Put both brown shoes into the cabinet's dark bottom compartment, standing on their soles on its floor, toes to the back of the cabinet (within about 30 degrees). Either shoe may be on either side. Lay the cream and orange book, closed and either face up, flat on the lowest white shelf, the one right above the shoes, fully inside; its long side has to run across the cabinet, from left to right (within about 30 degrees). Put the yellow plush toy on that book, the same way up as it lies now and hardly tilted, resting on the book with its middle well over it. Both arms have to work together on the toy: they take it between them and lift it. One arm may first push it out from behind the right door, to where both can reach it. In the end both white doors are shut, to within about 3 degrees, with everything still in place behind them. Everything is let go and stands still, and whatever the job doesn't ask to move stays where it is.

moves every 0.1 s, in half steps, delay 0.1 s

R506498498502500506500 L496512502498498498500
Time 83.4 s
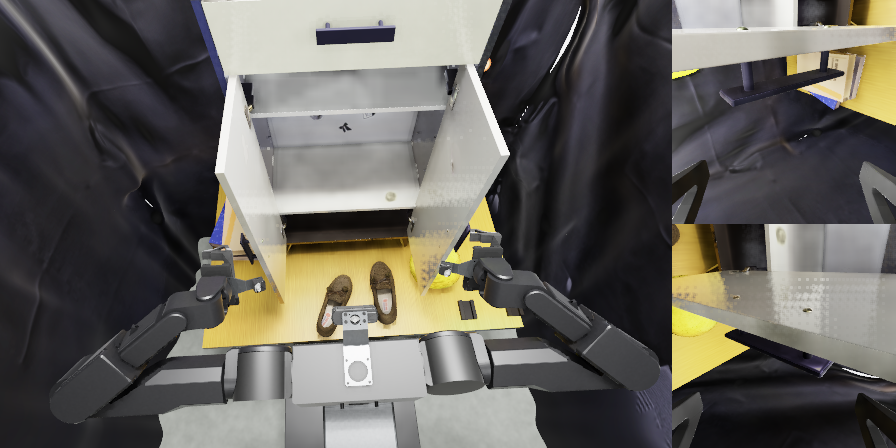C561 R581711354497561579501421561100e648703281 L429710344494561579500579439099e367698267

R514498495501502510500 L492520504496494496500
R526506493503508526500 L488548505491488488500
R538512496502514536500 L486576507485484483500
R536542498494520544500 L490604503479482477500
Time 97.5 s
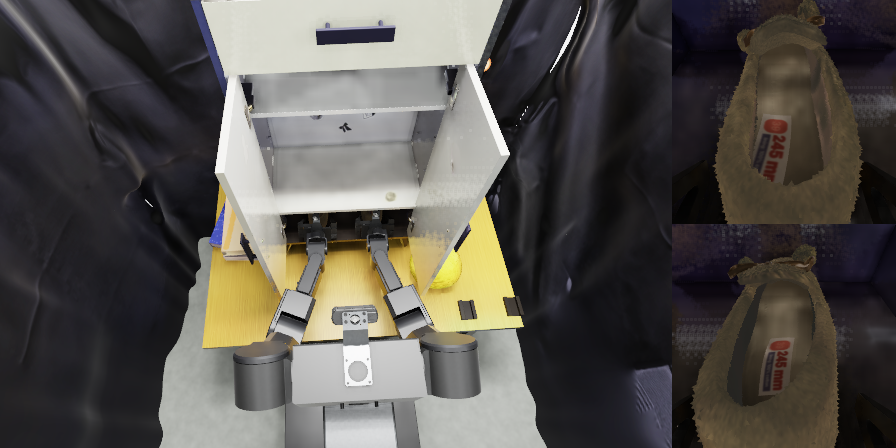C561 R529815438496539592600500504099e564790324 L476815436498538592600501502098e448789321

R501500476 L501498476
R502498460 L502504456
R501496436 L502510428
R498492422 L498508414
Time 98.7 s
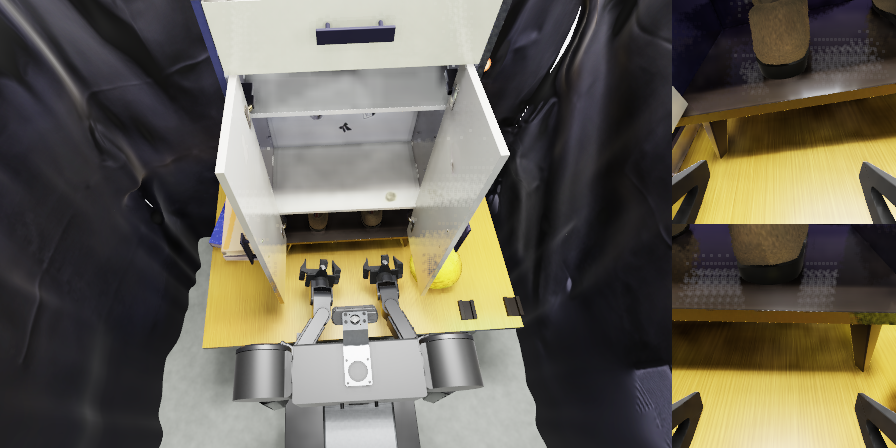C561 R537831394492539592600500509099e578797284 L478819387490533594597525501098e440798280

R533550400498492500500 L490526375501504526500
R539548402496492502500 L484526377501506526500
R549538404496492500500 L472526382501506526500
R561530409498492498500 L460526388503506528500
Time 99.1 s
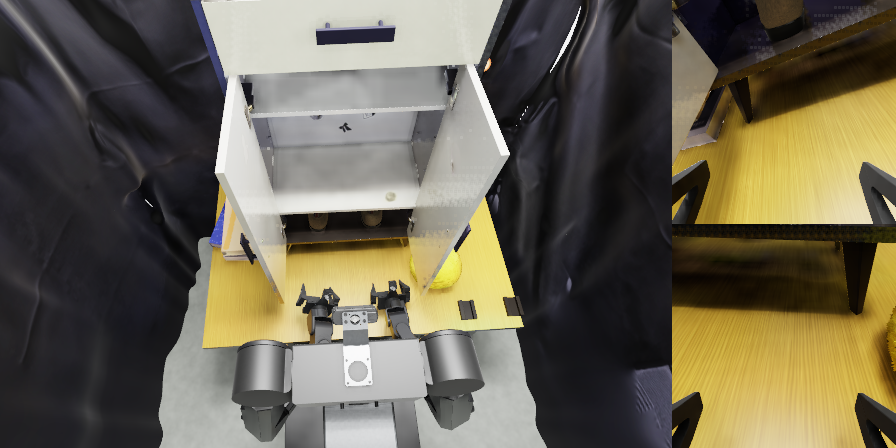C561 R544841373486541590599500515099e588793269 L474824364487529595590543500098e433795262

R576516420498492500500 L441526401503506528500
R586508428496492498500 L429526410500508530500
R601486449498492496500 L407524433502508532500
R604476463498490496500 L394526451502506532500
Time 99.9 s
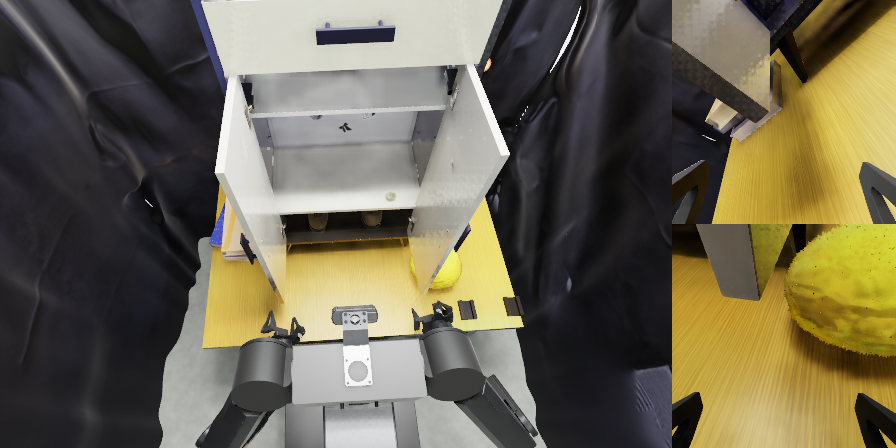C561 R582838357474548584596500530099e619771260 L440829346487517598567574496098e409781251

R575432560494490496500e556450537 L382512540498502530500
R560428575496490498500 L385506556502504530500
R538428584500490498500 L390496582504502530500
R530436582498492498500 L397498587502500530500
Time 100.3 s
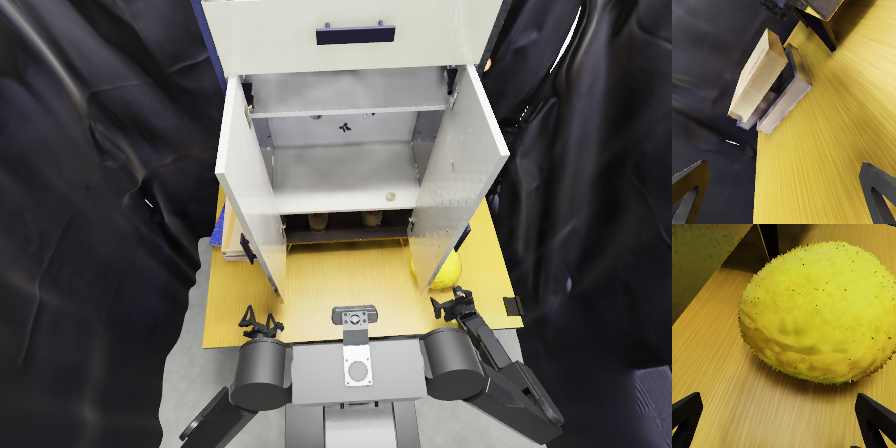C561 R594827369469554578593500536099e629762267 L420832354487516598553584493098e401777257

R511460555498494500500 L411494594502502532500
R510474541 L419494600502502534500
R503494516 L438494609502500536500
R502500506 L456496614500498538500
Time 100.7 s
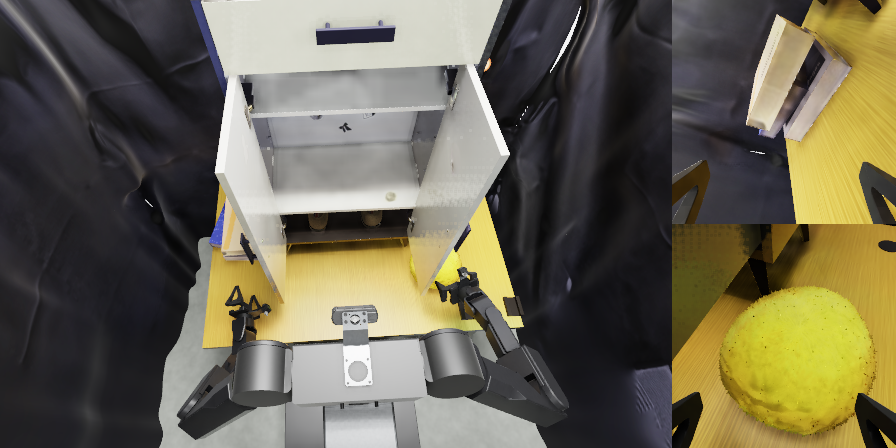C561 R596820377467555577592500539099e632760273 L406830374486511598532594494098e398777272

R502500502 L488500610502496534500
L523508601502498534500
L554520579501498526500
L559520561501498522500
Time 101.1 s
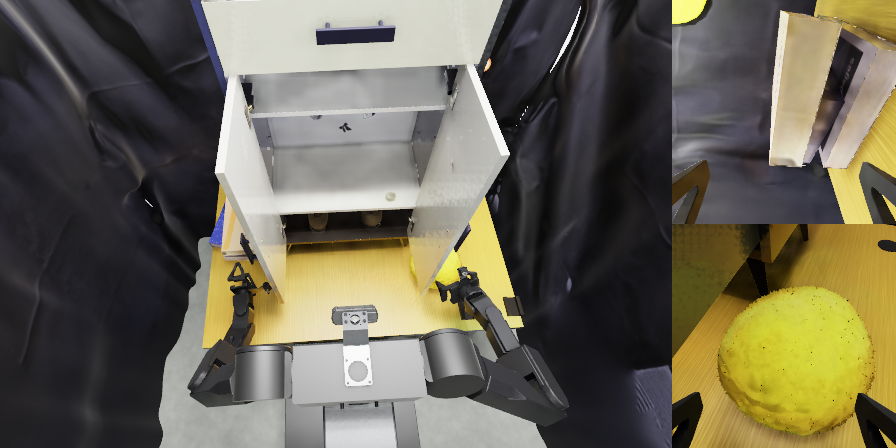C561 R596820377467555577592500539099e632760274 L408830394483505598508600496098e402780288

L542514538501500516500
L531512524499500510500
L513506511500500506500
L506502506
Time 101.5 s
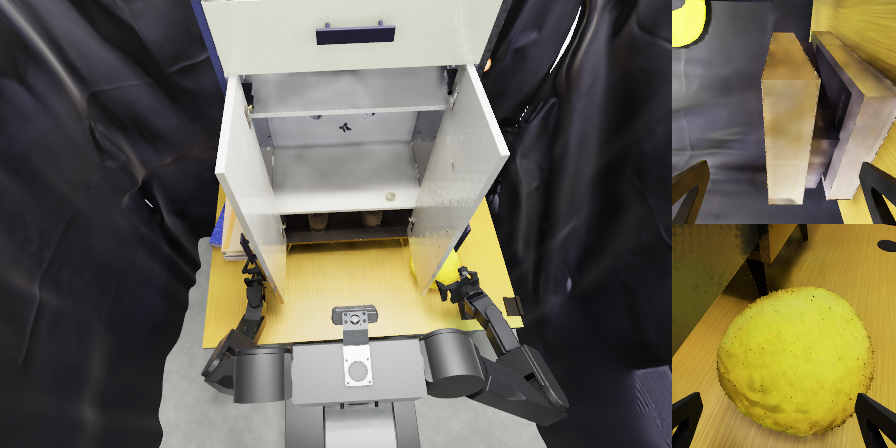C561 R596820377467555577592500539099e632760274 L414832398482503598501600497098e407783294

L502500506
L504498506
L504498506
L504498506
L504498506
L504498504
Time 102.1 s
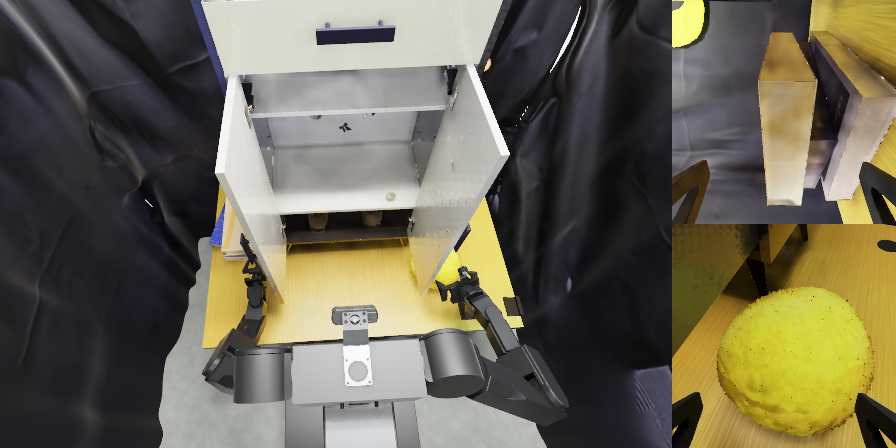C561 R596820377467555577592500539099e632760274 L414832399482503598501600497098e407783295

hold
hold
hold
L500502506500498500469
L499502512500494500469
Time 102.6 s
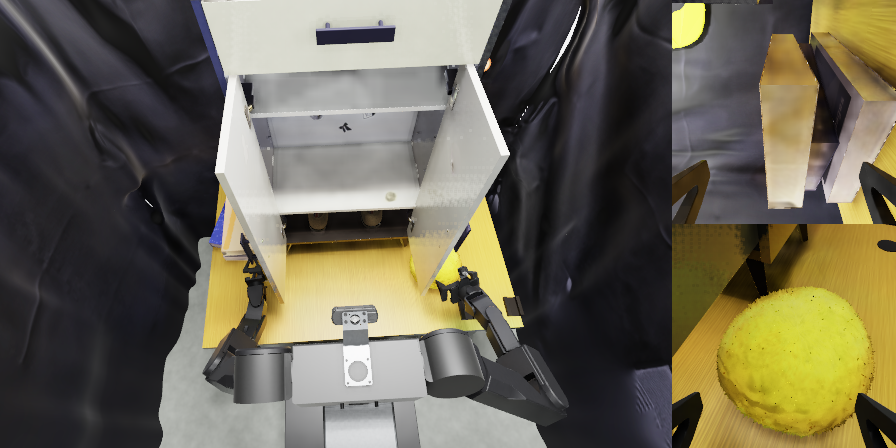C561 R596820377467555577592500539099e632760274 L415832399482503598500600497086e408784296

L499502528500492500482
L496500538500490500500
L489500550498490502500
L485502553498490502500
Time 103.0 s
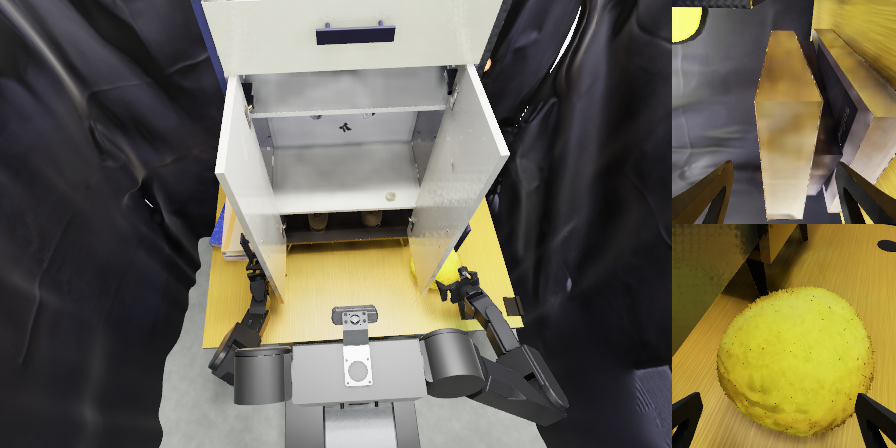C561 R596820377467555577592500539099e632760274 L415832406477503597500600497067e412784302

L479502553500494500500
L479504549
L476506539498494500500
L472506533498494500500
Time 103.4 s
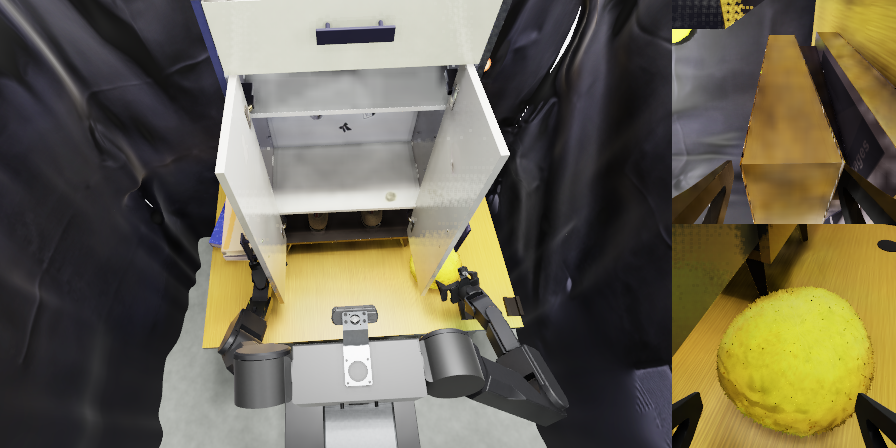C561 R596820377467555577592500539099e632760274 L414832417476503597499600496067e416783312

L479506521
L481506513
L486506501
L488504497
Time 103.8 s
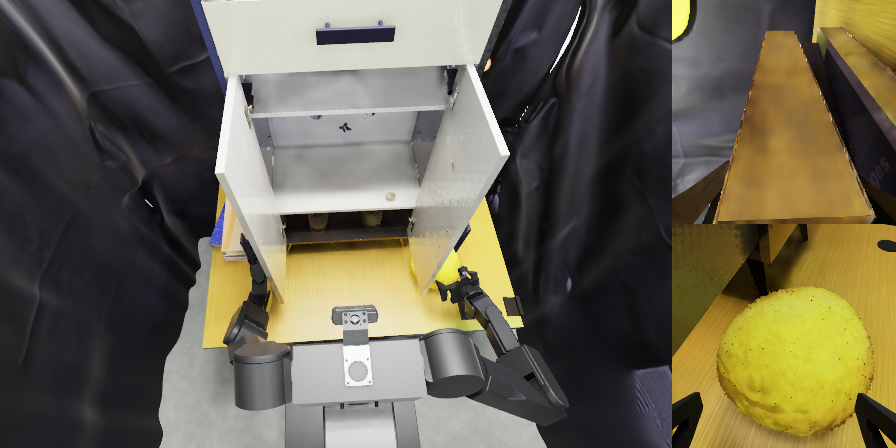C561 R596820377467555577592500539099e632760274 L412833420475504597499600496067e419782317

L492500498
L492500498
L492500498
L494500498
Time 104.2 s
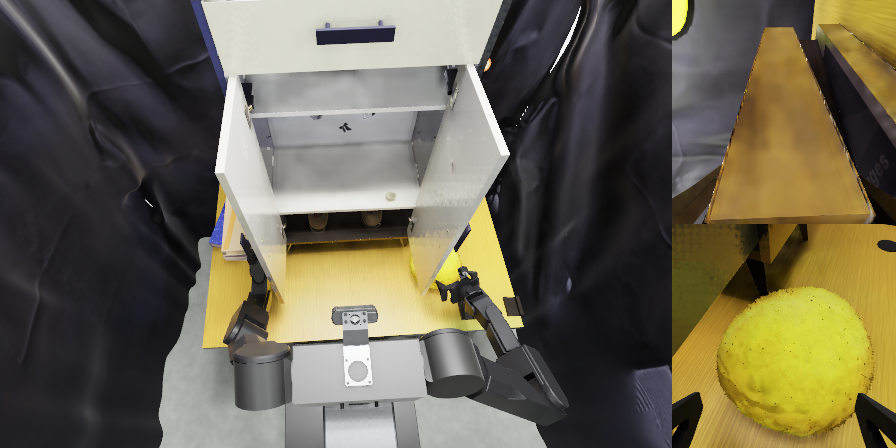C561 R596820377467555577592500539099e632760274 L412833420475504597500600496067e419782318

L496502498
hold
hold
hold
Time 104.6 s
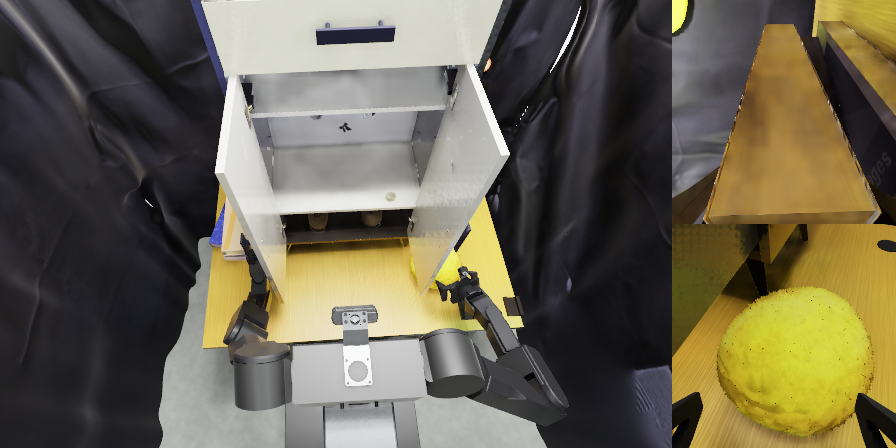C561 R596820377467555577592500539099e632760274 L411833420474504597500600496067e419782317

hold
R495500510498498500485 L500502500500500500460
R495502518498498500485 L500500500500500500460
R490502542498498498492 L500500500500500500460
R485508553494498498500 L502498500500500500460
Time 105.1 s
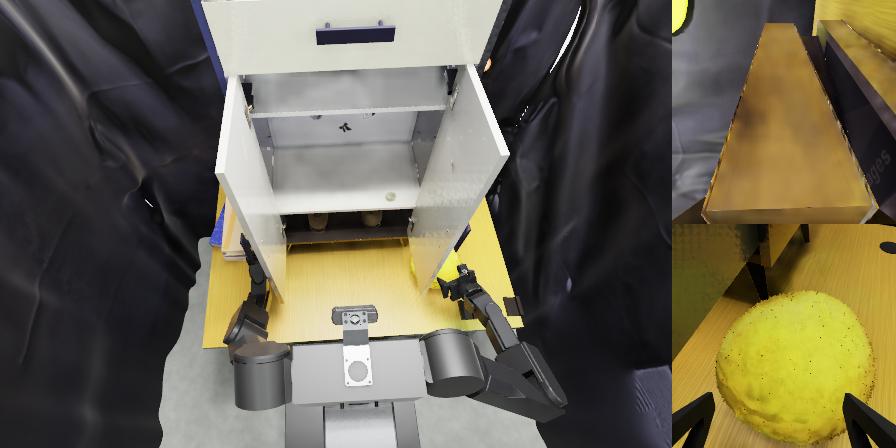C561 R595820381467557576592500540083e631761279 L411833420474504597500600496043e419782317

R476508575494496498500 L500498500500500500460
R470516583494496500500 L498498498500500500460
R470526577494498502500 L490494493502500502490
R475536567 L483488489
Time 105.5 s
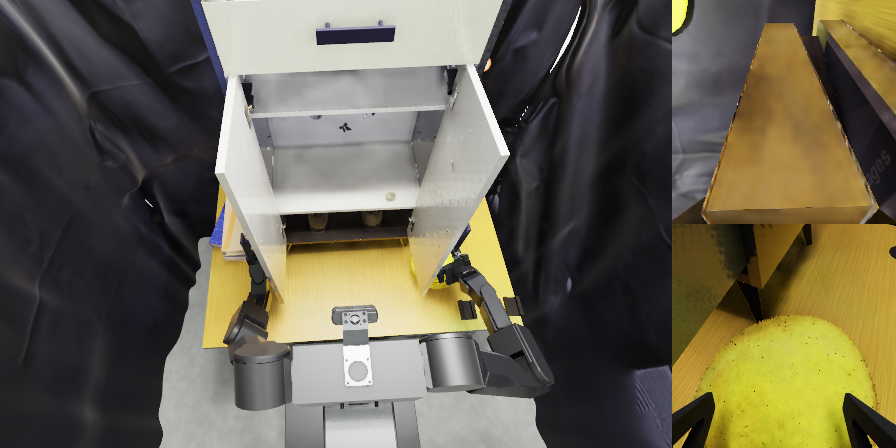C561 R592821397465559573590500543083e628765291 L411833420474504596500600496043e418782316

R480546545494500500500 L479476483504502500490
R480550531 L469464472506502502490
R487546515 L464446464508500502490
R490542505 L464428466508498502490
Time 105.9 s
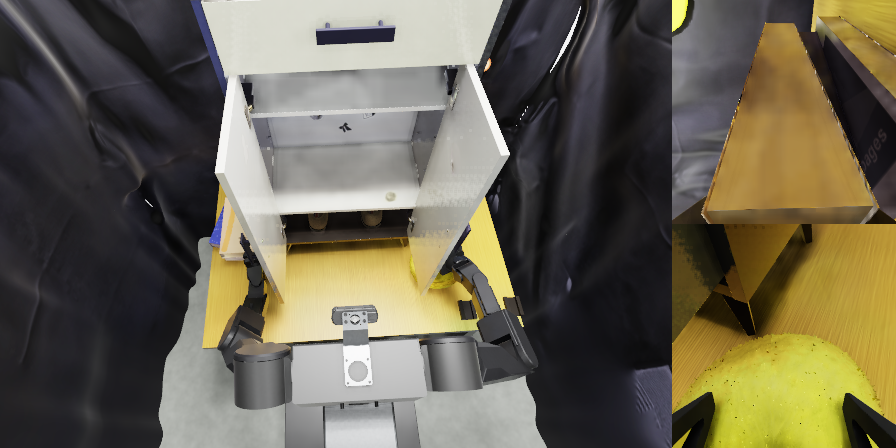C561 R590827405466561572590500543083e624769300 L408832414474506596500600494043e413782310

R488530499 L473420473510500503490
R488524497 L483416481512504501490
R486520493 L494422494514504499490
R486518493 L498424504514504501490
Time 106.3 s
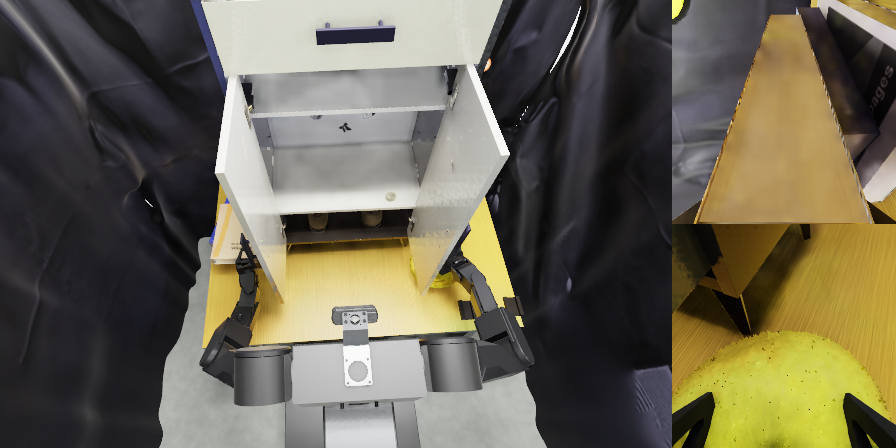C561 R590829405466560572591500542083e623770302 L404827406474508596500600492043e404780300

R486518493 L495434516514502501490
R486518493 L493440516514500501490
R486518493 L489450515514500501490
R484518491 L491450516514500501490
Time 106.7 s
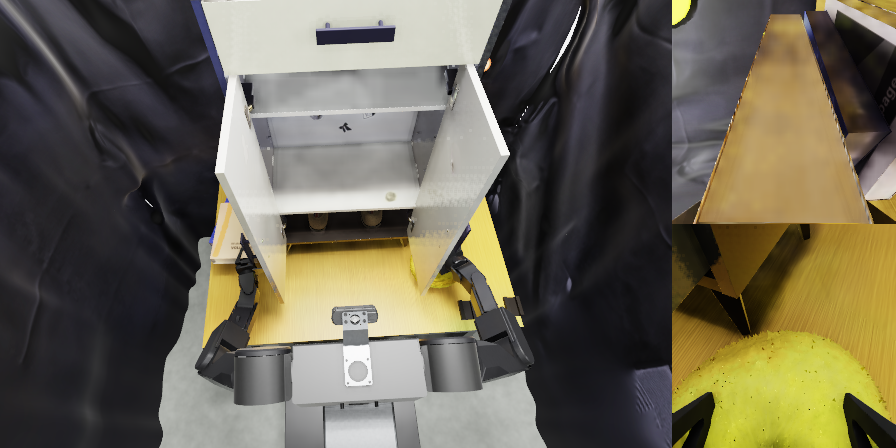C561 R590829406466560572591500543083e622770302 L405825406474507596500600493043e403779299

R486514491 L489452515512500501490
R488512493 L489456513512500501490
R488512493 L489458513510500501490
R490510493 L491470512506500500490
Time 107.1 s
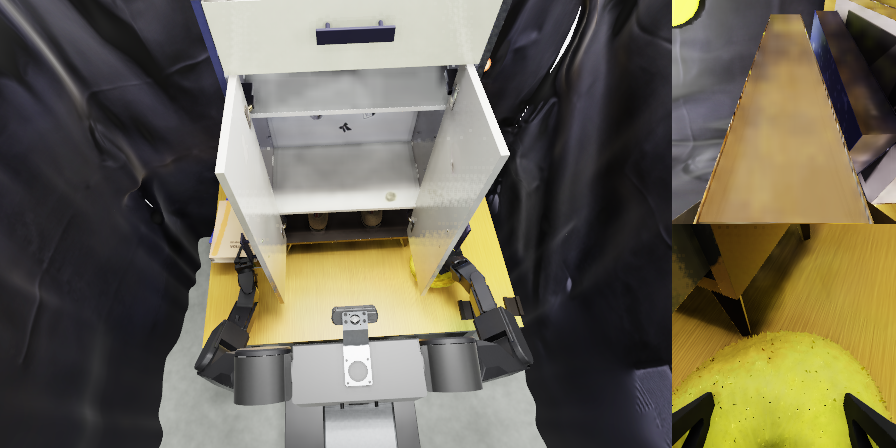C561 R590830406466560572591500542084e622770302 L404821407474504596500600496043e402779298

R490512491 L499480510
R490512491 L502488508
R490512491 L502490508
R490512491 L502492506
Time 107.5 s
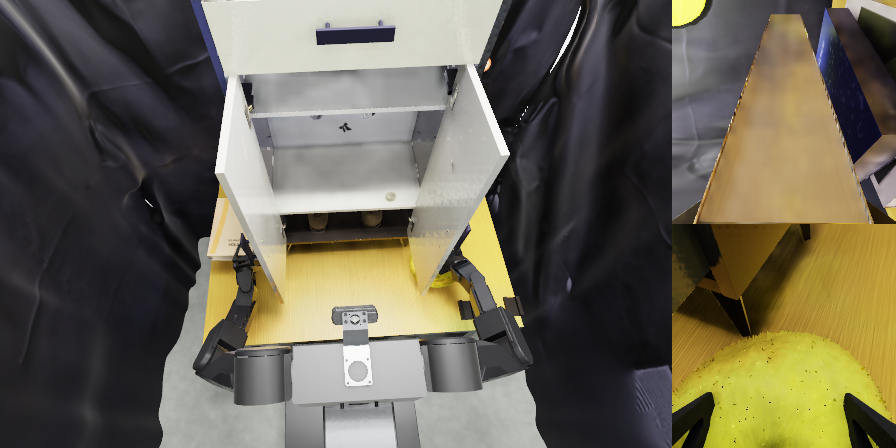C561 R590830406466560572591500542084e622770302 L403819408474503597500600497043e401778298

R490512491 L500496502
R490510491
R490510491
R490512491
R489510481 L499502488
R489510473498496500500 L497502478500502500490
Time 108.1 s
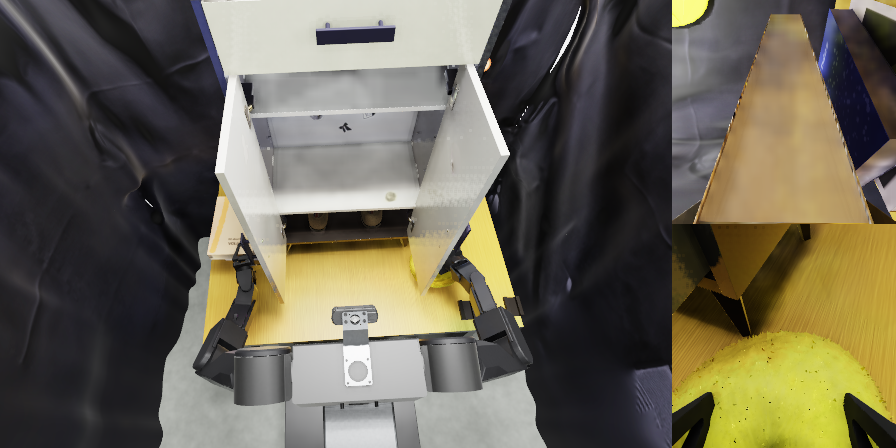C561 R590829406466560572591500542084e622770301 L404818408474502597500600498043e401778297

R487512445498490500500 L495508448500504500490
R492510423496488500500 L488522417498506502490
R497512400496486498500 L488534389494508502490
R504512390496486498500 L488534377492510500490
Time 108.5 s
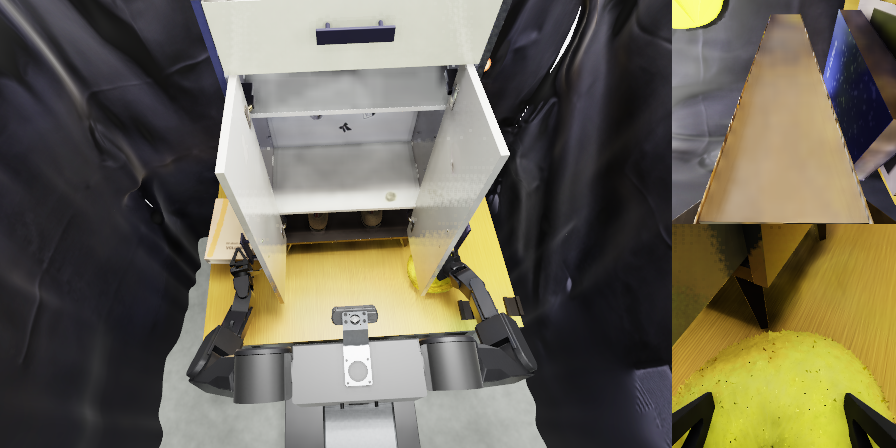C561 R587829396461558571588500548084e625768295 L402818397478499597499600500043e397776290

R500512388494486498500 L492522375496512500490
R498510390494486498500 L492512381498510500490
R493510394494486498500 L492510383496508500490
R493512396494488496500 L492514377494510500490
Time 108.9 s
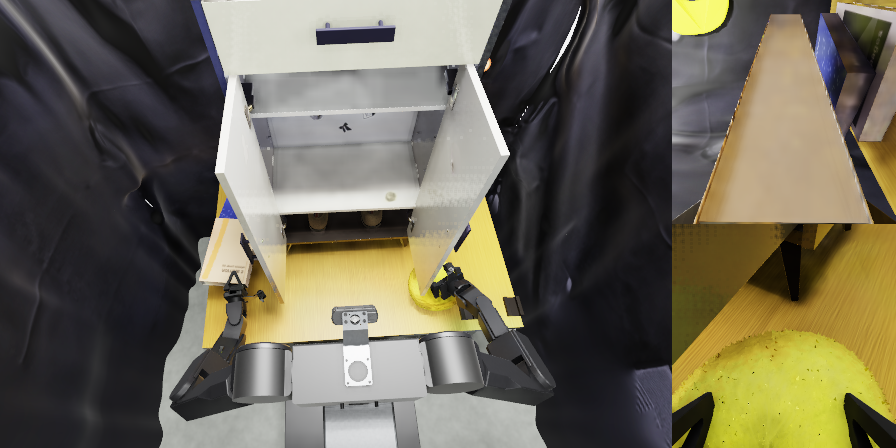C561 R586829378455558568583501555084e630763283 L401819376485499599500600501043e391771274

R493510402494492496500 L494514374494510502490
R489510403494496498500 L496516376494508502490
R487510409494500498500e503482438 L500512376494510502490
R482510415492502498500 L502508376494510502490
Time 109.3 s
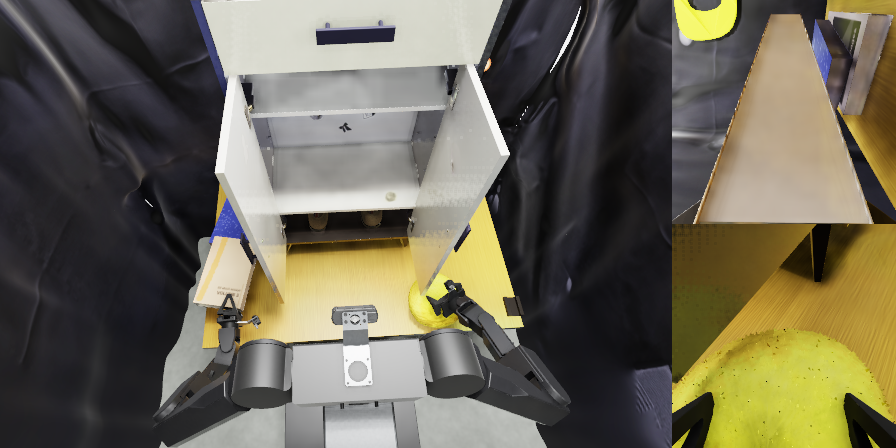C561 R585830363455559567583499556084e632759273 L400818354491499600501600501043e387764262

R468508430494508500500 L504506374494510502490
R451508439496510502500 L506506374492510502490
R432508450496512506500 L512504374492510502490
R424506460494512506500 L514500375492510502490
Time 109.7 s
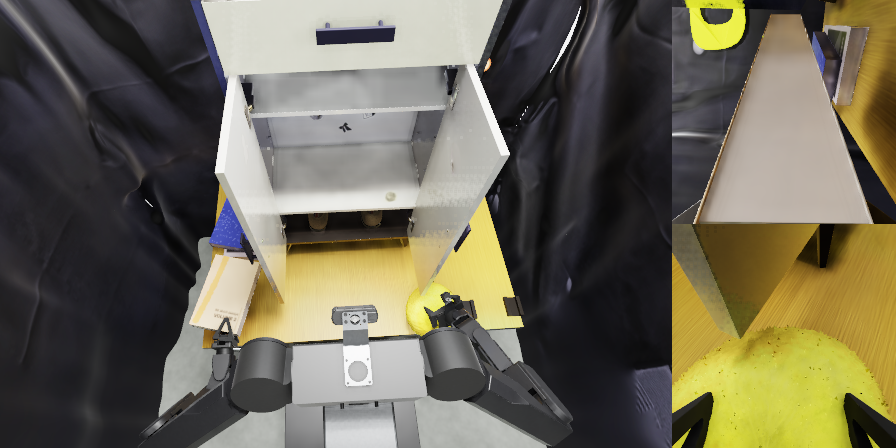C561 R580830355463560571587497548084e629761263 L402816332498498600500600502043e385757252

R413506472494514506500 L520496375494510502490
R403506473496512506500 L520496375492510502490
R391506478496510508500 L528494377492510502490
R387506484496510506500 L536492380490510501490
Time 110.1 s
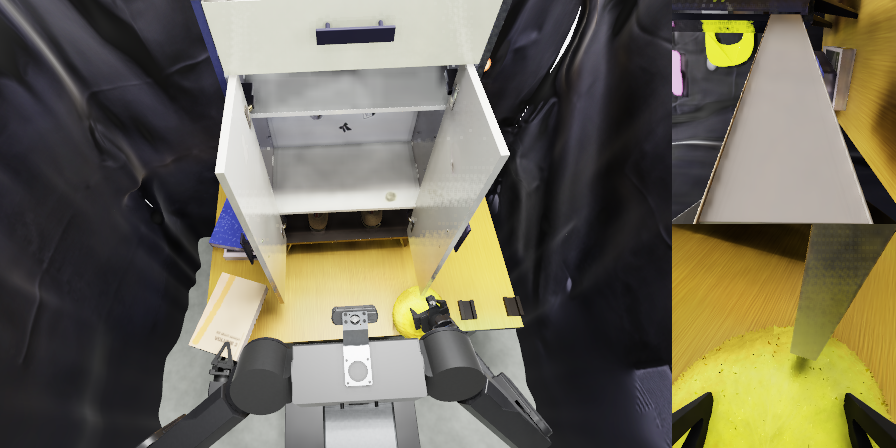C561 R566830353471560575592497538084e618771258 L407812312507498600499600502043e385750241

R380506494496508506500 L548486384492510498490
R376506496496506508500 L560484389492508498490
R380506500496506506500 L573480400492508498490e545466408
R382508500496508506500e394558499 L577474408492508498490
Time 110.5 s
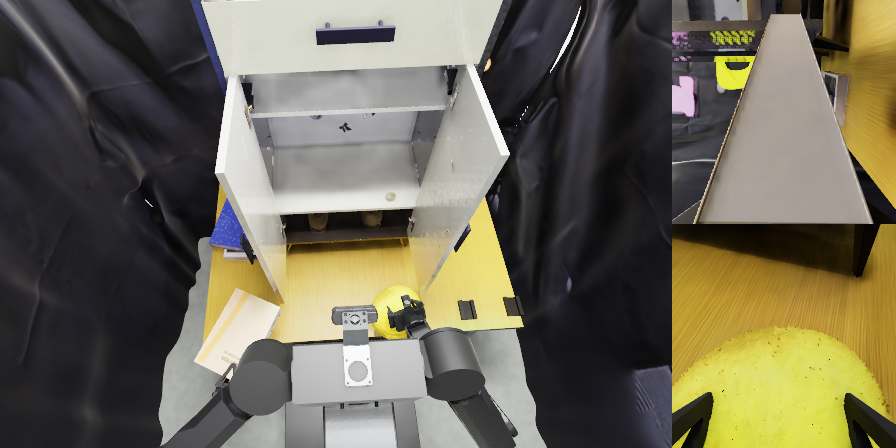C561 R545830355477560577595497531084e600784257 L418807296517499598498600502043e389744230

R382508500496508506500e390552500 L588466426492510498490
R390510504496510506500 L593462441492510496490
R394512505494508502500 L588462456494508496490
R394514507494508502500 L580464468494506496490
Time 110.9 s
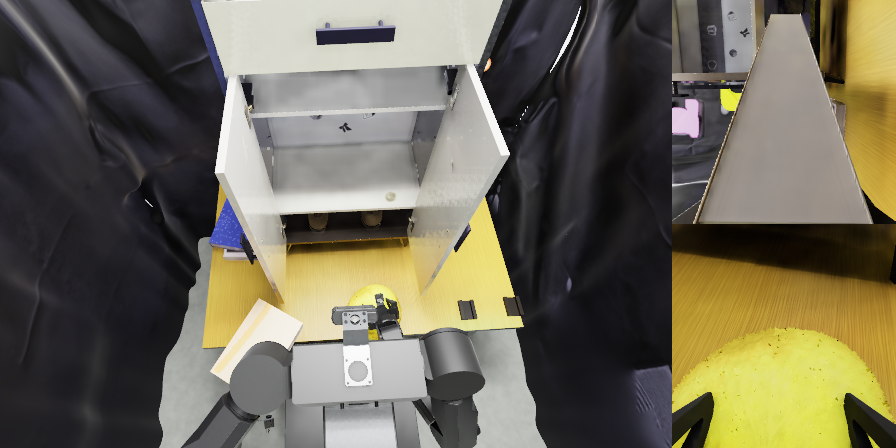C561 R524829356481560578597499524084e580793258 L435800287527500596497600501043e395739219

R402514503496506504500 L557476475494502496490
R418514502496506502500 L541480476496500496490
R448516499 L525494477494500496490
R464514498 L513500475492498496490
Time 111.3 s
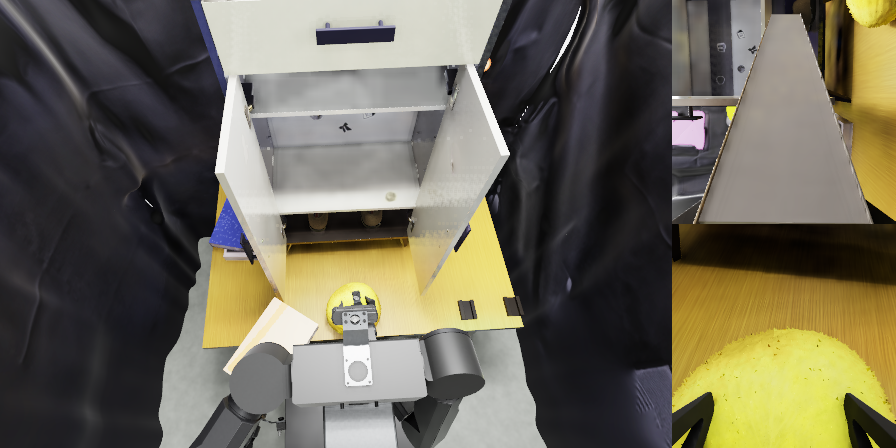C561 R507829358484559579598501520084e564797261 L442796288530498596498600503043e399738215

R488514497 L511504473490498497490
R498514496e505502510 L511504473490498497490
R502514494e508502508 L509502472492498496490
R502514494 L509500474492498496490
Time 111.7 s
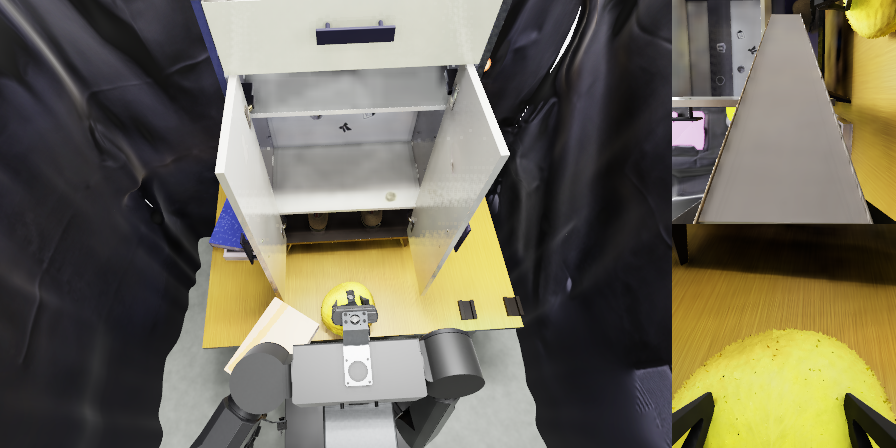C561 R504829359483559579598501520084e561798263 L442796287530499596498600502043e399737214

R510514497 L509504480494498498490
R510514495 L507504488
R510512497 L502500494
R510512497 L502500496
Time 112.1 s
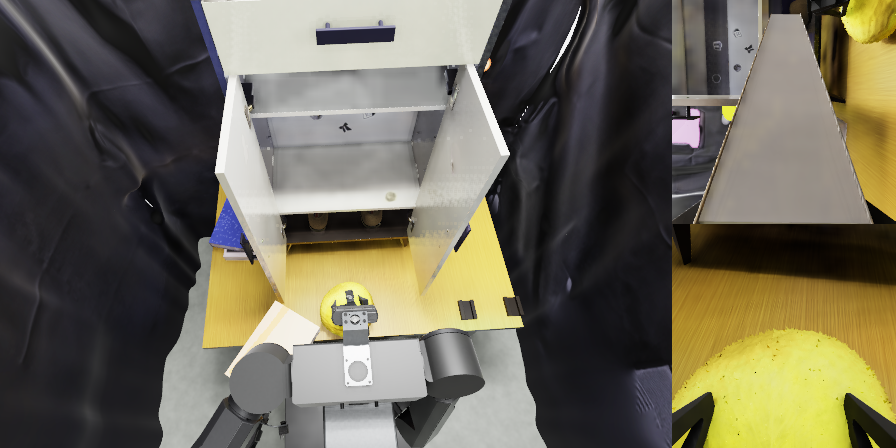C561 R503829359483560579598501520084e561798263 L443797285528501596499600499043e400736213

R510512497
R510512497
R510512497
R510512497
R512502497498500498472
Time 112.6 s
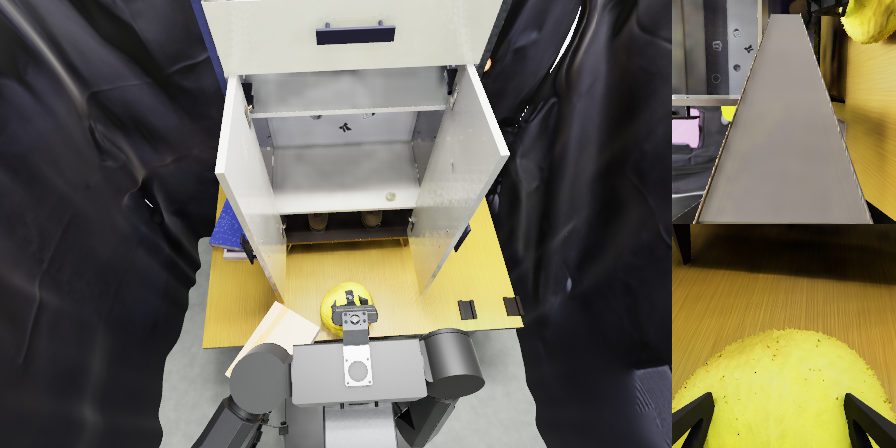C561 R503829359483560579598501520084e561798263 L443797284528501596499600499043e400736213

R512494497496500498472
R520472499498504502485 L510498505
R528458499500506508500 L518494509500502500490
R546450502503512524500e545494490 L539484524500506500490
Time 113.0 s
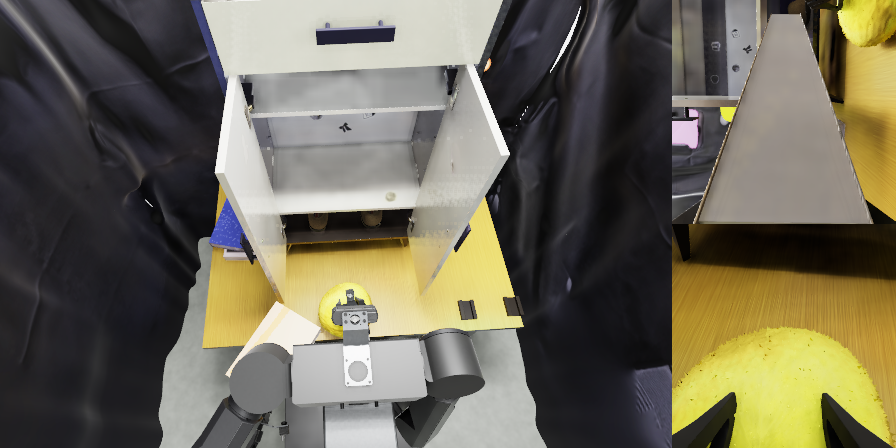C561 R504827357483563576598504519055e563797262 L445797285529502596499600498043e401737213

R564444509506518536500e555490485 L554476537502508500490
R585458516510522541500 L573464554506508496490
R589474515505528552500 L583456566506506494490
R596496511503530550500 L586448581508506496490
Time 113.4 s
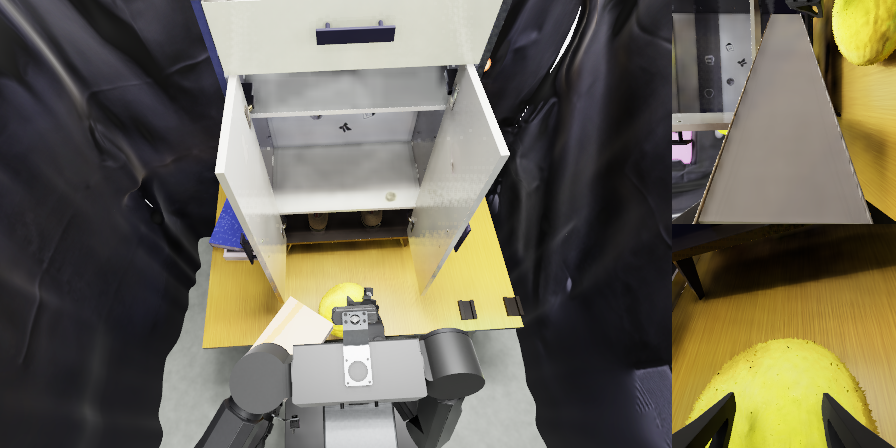C561 R514822358472555578592539506056e570795258 L457795291534507594497600493043e403739212

R598504511505532550500 L579438590512504495490
R592518505503530550500 L575434592514504495490
R590530503502530548500 L573434594512504497490
R582552496496528546500 L571430594510504495490
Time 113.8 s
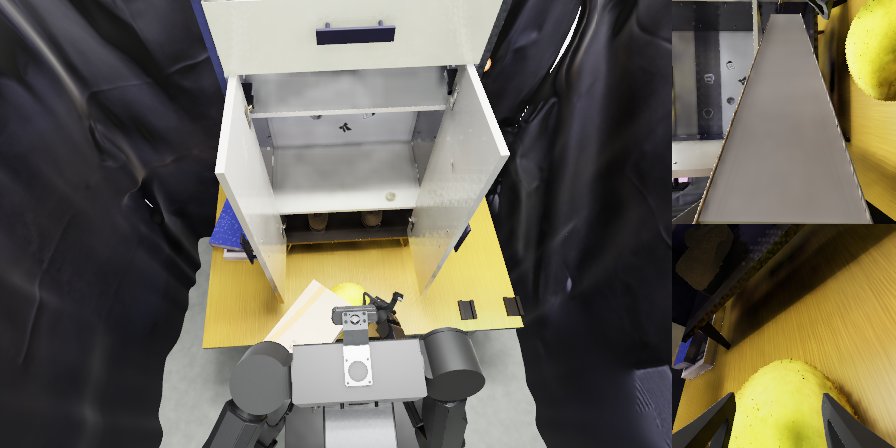C561 R527823360467539586566575491056e574792250 L472789306537508593495600493043e410749212

R570558494496528548500 L569424594512504493490
R557564489496528548500 L563418597514504493490
R543572484495528550500 L559418599514504495490e541602564
R523568483494526546500 L553416599514506495490e540606580
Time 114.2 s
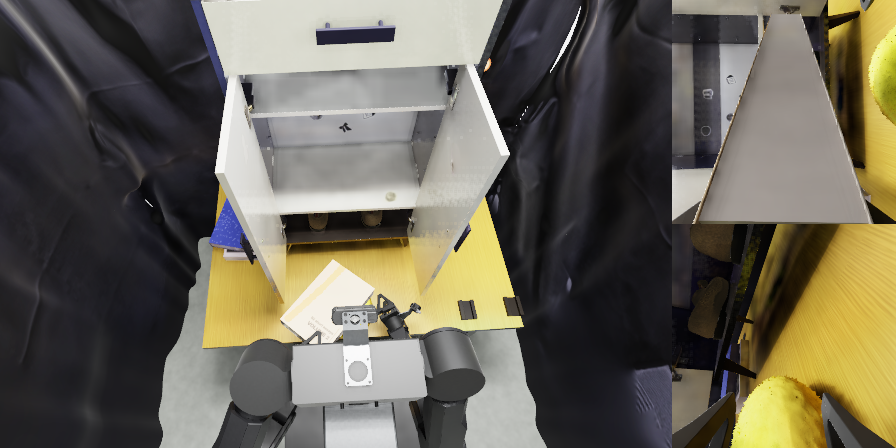C561 R536832359469525592529594484056e573791247 L485782322540509591496600492043e418765219

R513566487494524538500 L551414601514508495490
R508540494497518526500 L543414604514506493490
R506528502497512516500 L539414606514506491490
R510506507502506508500e509504510 L533418608514508493490
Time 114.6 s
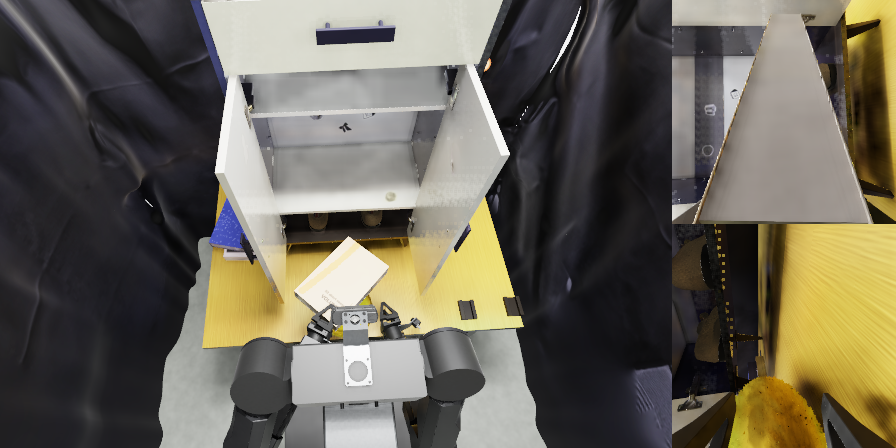C561 R537842355475523594506597478056e569792247 L494774341545509589496600493043e427783238

R508500508e515502511 L529422608514510493490e530572662
R506494508 L520430611514510495490e515554669
R511492511 L516438615514510499490
R511492511 L518456617508510496490
